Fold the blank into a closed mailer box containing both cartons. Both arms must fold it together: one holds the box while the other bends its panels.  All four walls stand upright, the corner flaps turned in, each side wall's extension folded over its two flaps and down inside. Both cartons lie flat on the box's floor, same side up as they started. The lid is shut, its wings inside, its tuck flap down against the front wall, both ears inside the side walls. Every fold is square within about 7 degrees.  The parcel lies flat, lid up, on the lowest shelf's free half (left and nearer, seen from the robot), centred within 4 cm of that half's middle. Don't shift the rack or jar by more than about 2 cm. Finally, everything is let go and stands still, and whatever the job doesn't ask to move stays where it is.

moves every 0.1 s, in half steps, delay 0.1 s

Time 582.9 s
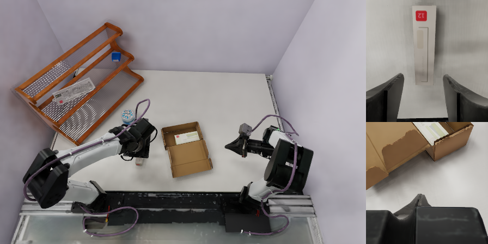C559 R559722349409529530531500595000 L464730343501591541600502493052

L497532495
L497532495
L498530497
L497526495
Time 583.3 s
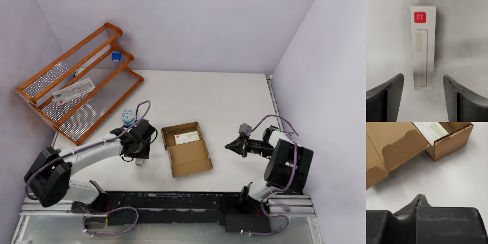C559 R559722349409529530531500595000 L464732343501591541600502493052

L497520495
L497516495500502500488
L497516495500502500488
L496516493500502500491
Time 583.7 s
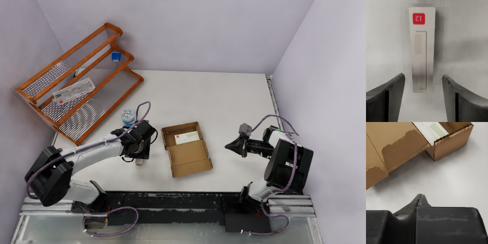C559 R559722349409529530531500595000 L465733343501591541600502493045

L496514493
L499506498
hold
L501498502500502500490
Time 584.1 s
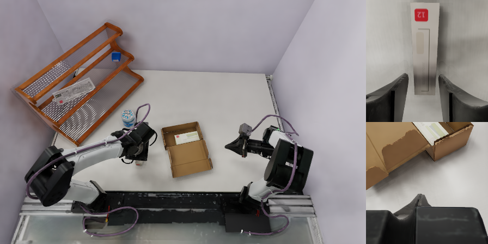C559 R559722349409529530531500595000 L464735342501591541600502493040

L500498500500500500490
L499498498500500500492
hold
hold
